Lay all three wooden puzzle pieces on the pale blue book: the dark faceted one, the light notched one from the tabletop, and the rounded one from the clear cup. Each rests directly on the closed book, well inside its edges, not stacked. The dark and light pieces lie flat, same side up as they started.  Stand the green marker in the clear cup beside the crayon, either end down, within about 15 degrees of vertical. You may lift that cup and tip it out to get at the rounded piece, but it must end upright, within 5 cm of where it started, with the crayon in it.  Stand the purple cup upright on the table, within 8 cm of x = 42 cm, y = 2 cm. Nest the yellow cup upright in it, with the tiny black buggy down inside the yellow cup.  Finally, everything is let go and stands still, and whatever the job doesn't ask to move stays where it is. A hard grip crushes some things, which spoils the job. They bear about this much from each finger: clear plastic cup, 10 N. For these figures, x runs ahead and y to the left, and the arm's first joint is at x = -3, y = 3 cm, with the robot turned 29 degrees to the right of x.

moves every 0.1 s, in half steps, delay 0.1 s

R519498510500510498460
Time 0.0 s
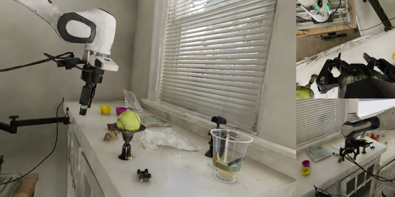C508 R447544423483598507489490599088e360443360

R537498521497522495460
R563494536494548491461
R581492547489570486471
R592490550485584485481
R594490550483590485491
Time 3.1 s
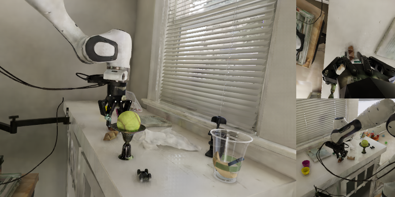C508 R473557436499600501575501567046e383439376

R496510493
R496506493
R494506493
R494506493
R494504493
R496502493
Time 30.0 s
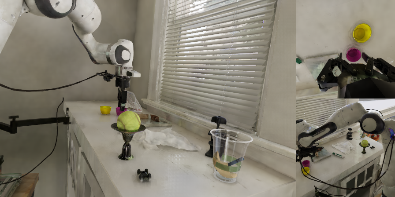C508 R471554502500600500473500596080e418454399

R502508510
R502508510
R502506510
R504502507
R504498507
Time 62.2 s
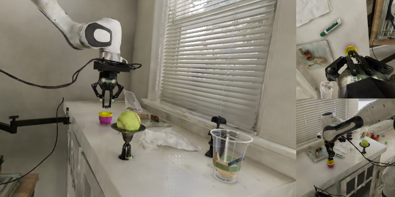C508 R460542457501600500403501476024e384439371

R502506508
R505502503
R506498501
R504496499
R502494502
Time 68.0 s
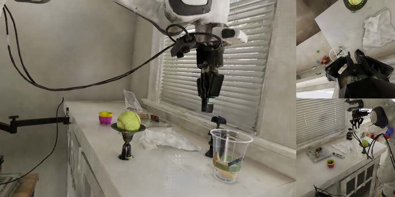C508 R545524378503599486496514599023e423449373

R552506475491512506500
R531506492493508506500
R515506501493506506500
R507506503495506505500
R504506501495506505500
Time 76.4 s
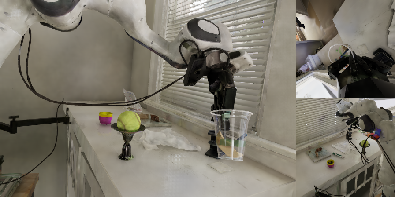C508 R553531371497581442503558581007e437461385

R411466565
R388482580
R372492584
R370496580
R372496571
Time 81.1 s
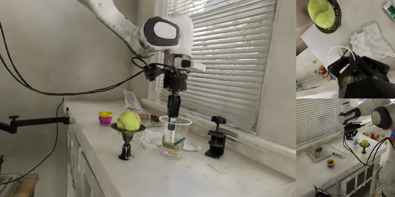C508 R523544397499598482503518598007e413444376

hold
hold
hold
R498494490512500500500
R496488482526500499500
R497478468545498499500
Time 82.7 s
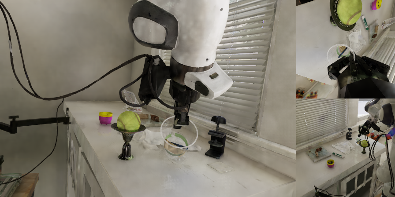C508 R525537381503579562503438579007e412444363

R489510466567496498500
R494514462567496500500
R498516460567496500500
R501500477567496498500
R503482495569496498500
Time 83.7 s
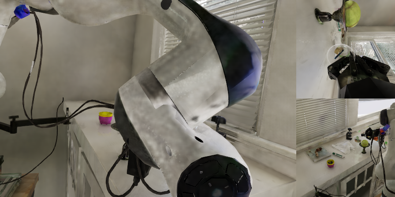C508 R524532376505505600500400505007e435458351

R493472487541496500500
R493482487526496499500
R494486493516496501500
R494486499510496500500
R495482505506496501500
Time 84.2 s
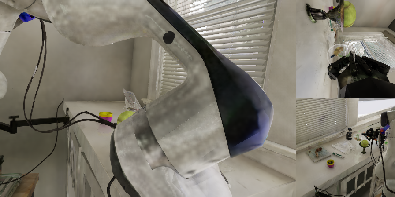C508 R524530375505487599499401487007e440464347

R493482506506496501500
R491484506506496501500
R493486504
R494492501
R496496499
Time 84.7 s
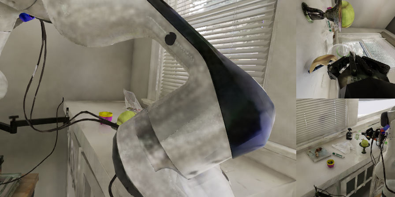C508 R523528375503484599499401484007e440464347

hold
hold
hold
hold
hold
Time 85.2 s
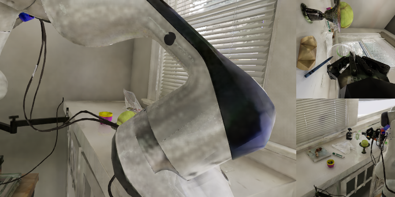C508 R523528375503484599499401484007e440464346

hold
hold
R500494518
R499486537
R502482557
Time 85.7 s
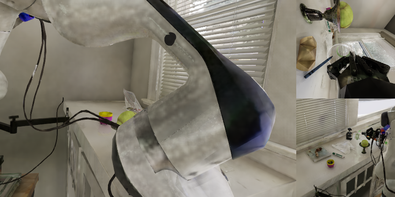C508 R523528376503483599500401483007e440464347

R503482573
R504490567484504501500
R503500556469504500500
R501506536451506502500
R495510517439504500500
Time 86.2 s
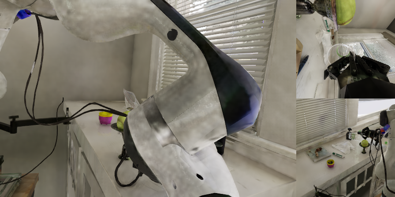C508 R524526386501488599500401488007e437460351

R490518492429504500500
R488522472427504501500
R488530451427504501500
R489538439427504501500
R491540449426504499500
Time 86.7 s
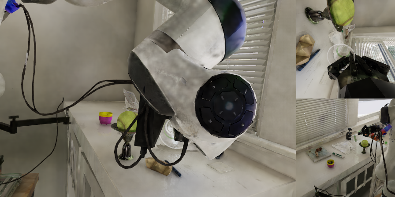C508 R524530382501533594502406533007e426451356

R492536463426502499500
R494526493428502498500
R495514515428500498500
R494506530428500498500
R493500536428500497500
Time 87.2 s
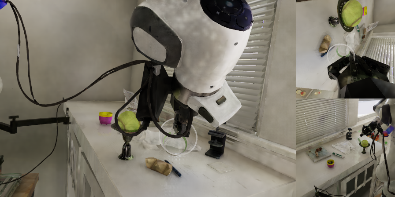C508 R524536379500567574504426567007e417446361

R494500540428500497500
R496500538429500494500
R497506537429500494500
R500510539431500494500
R502514540431500494500
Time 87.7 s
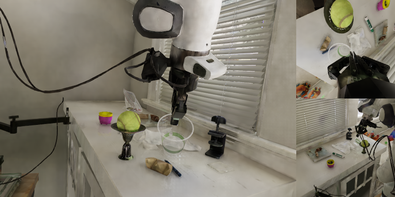C508 R523536387498593537504463593007e408442367

R505518544432500496500
R509520541436498495500
R516520540438498495500
R523518532450498494500
R525516523459498498500
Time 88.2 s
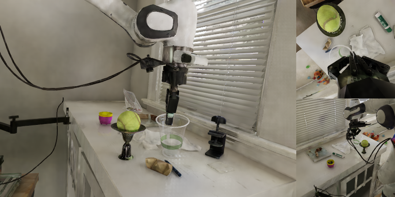C508 R521539396498600496504504600007e408442372

R522510510473498499500
R520502500484498501500
R518498496492498500500
R515496495494496499500
R513494495494496499500
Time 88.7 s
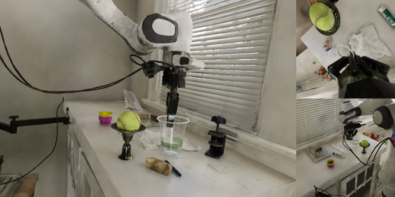C508 R522542398499599484505516599007e411444375

R511494496494496499500
R510496498
R506498501
R504500501
hold
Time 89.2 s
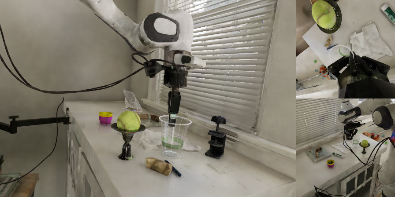C508 R523541398499598482503518598007e412444375

hold
hold
hold
hold
hold
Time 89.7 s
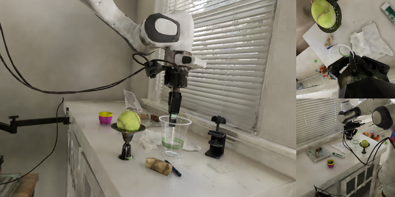C508 R524541398499598481503519598007e413445376

hold
R504508499498500500500
R509518496494500501500
R509518494478500501500
R509514494464500501500
R508508498453502501500
R507504503449502500500
R509496504449502500500
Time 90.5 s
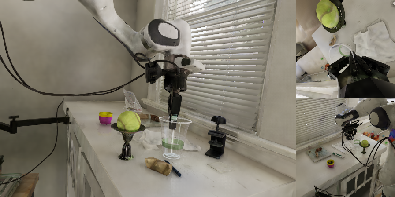C508 R524543395498593463502537593007e416446379

R511490502449502500500
R511462504465504499500
R511438506482504500500
R515418501494502499500
R515406495
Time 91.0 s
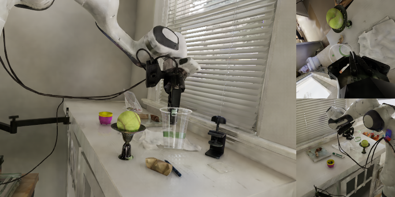C508 R524537395498580440502560580007e421450386

R542430467
R567458439
R592486412
R607504396
R620514398
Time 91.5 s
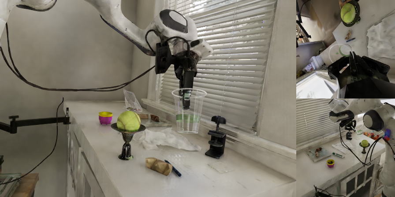C508 R532524386498580440504560580007e424451384

R628518406
R616524427502494502500
R600530442504494499500
R574546471504494499500
R549560490504494499500
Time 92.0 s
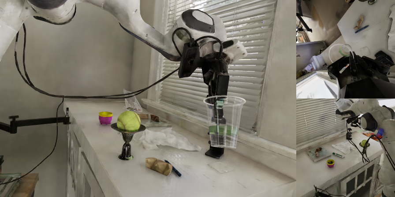C508 R549526369496579439505561579007e435459383

R533570501506494499500
R524574505506494499500
R517572505508496498500
R513572501510496498500
R509556502524498497500
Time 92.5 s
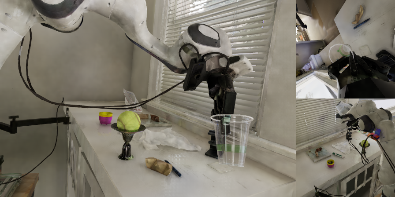C508 R553536368496579438502562579007e440463384

R503550505536498497500
R497550507549498498500
R493546507553498499500
R490534510557496498500
R489520517559496498500
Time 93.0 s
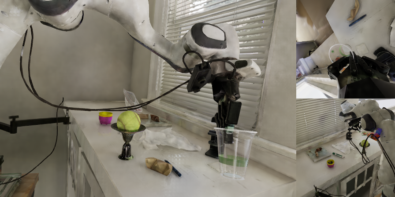C508 R556542368497589454504546589007e440462380

R488508519553494497500
R488502519546496495500
R490502519532496495500
R490504519522496496500
R492506520515496495500
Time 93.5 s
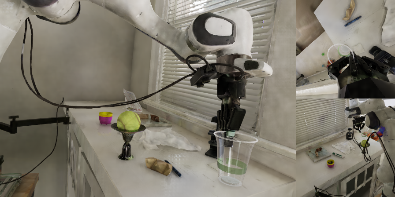C508 R555543367496597476505524597007e439460374

R492506520513496495500
R493506516511496496517
R492504512511496496517
R491502506509496496514
R490502502506498499505
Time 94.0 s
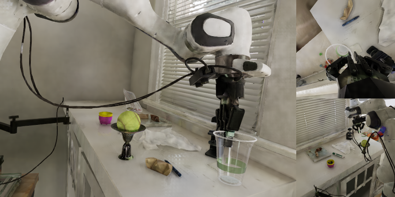C508 R555544370498598480504520598021e438459373

R492502502
R496502503
R500504502
R504504501
R504502499
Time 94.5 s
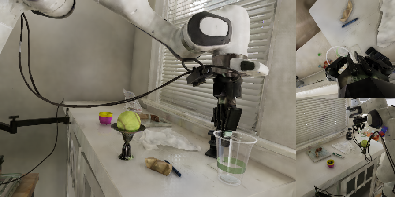C508 R554543370499598482503518598024e436457372

R506500499
R506500499
R506500499
R506500499
R506500499
R506500499
R506500499
R506500499
R506500499
R504502499
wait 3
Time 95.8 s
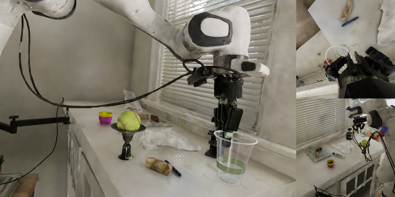C508 R554544370499598482503518598024e436458372

hold
R498498498
R496498499
R496498499
R496498499
R496498499
R496498499
R496498501
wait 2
R499480504
R500460508
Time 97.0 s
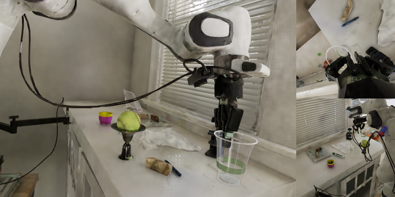C508 R554544370499598482503518598024e436458372

R499438513
R499426515
R499418515
R499416513
R498430509
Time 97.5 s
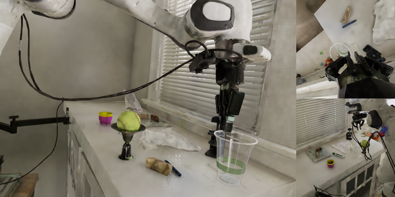C508 R555533372498598481504519598024e436457373

R500444508
R499468504
R501486504
hold
hold
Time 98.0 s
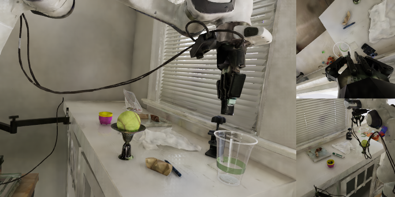C508 R554524373499598481504519598024e435457373

hold
hold
hold
hold
hold
hold
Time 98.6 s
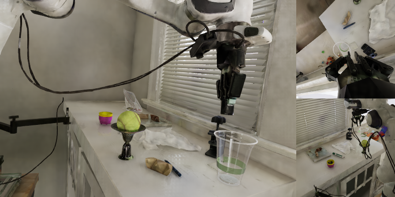C508 R554524373499598481503519598024e435457373

hold
hold
R474506493502506500526
R448512486504512499526
R399526474510534498524
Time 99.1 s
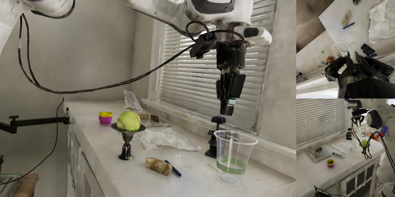C508 R554524373498598482503518598031e434456373

R358534464517556494513
R328544458520572490500
R309552456524582487500
R317558464520574486500
R331562472516564487500
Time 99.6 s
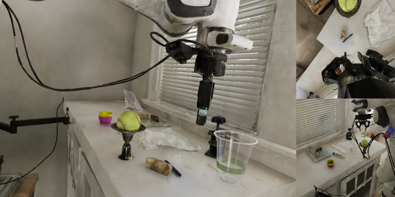C508 R534531367494600493537509593049e419447369

R368558484510544488500
R398552492506530489500
R434536497504518489500
R459520500502512491500
R477508499503510493500
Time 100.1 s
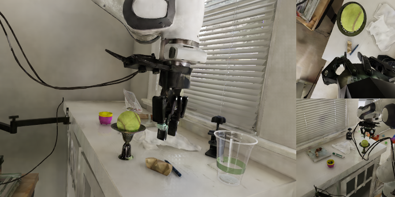C508 R515540363497600500556502583049e402441366

R485504499501508494500
R489502498501508494500
R491502496501506494500
R489502496499506494500
R491500498
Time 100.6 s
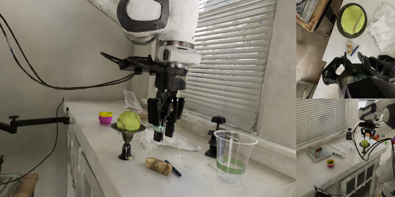C508 R514541363498600500558501581049e399440365

R494500499
hold
hold
hold
R504502499
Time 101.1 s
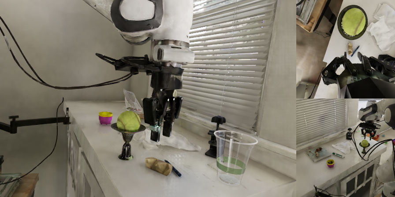C508 R513541363500600501560499580049e397440365

R504502499
R504502497
R504502497
R504502497
R504502497
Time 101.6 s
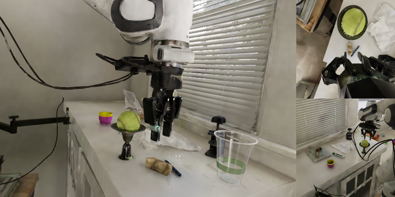C508 R513541363500600500560500580049e397440365

R504502499
R504502499
hold
R504500499
R504498499
R504496499
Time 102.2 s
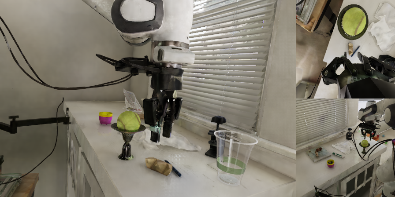C508 R513541363500600500559500580049e397440365

R504496499
hold
hold
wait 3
R493522504500498502491
R489542508500496502491
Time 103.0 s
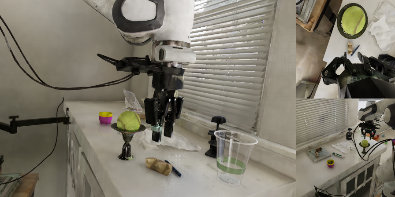C508 R513541363500600500559500580048e398440365

R488564509500494502493
R488580509
R489576506
R491562504
R493546504
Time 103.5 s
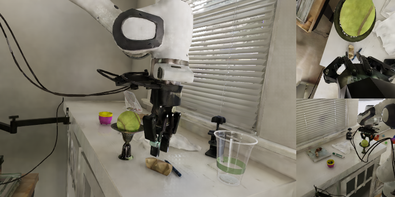C508 R513551364498600499559502581040e402441366

R493534504
R493522504
R493512504
R493506504
R493504504
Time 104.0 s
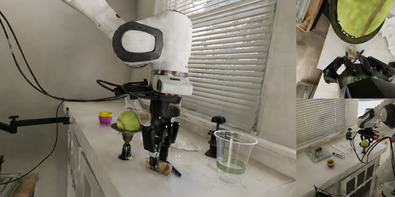C508 R513557364498600499559502581040e404441366

R493504504
R493504504
R491502504
R491500504
R493496504
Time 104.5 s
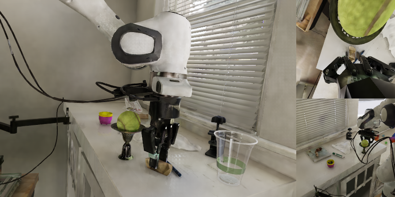C508 R512558364499600499558502582040e404441366

R495494503
R496494503
R497496505
R499498504
hold
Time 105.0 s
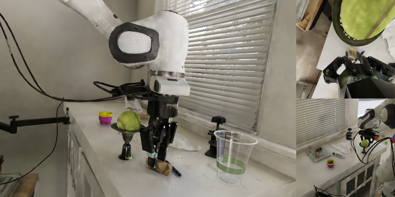C508 R512557364499600499557501582040e403441366

hold
hold
hold
R502502500500500500460
R502502500500500500460
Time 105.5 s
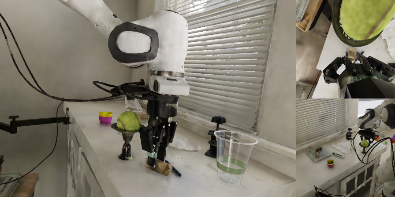C508 R512557364499600500557500582038e403441366

R502502500500500500462
R502502498500500500473
R502502498500500500483
R502502498500500500483
R502502498500500500483
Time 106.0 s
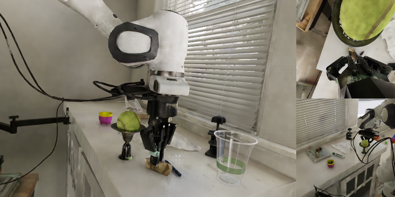C508 R512557364499600500557500582017e402441366

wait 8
R500472502
R500442502
R500388510
R495340517500498502490
R490310539500494502490
R485300556500490502490
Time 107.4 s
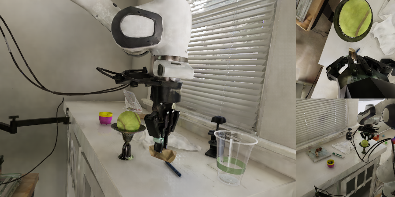C508 R513545366500600500556499583017e399440366

R480318590498486502490
R478338613499482504490
R479382643497480505490
R482418661497482505490
R482462671495482505490
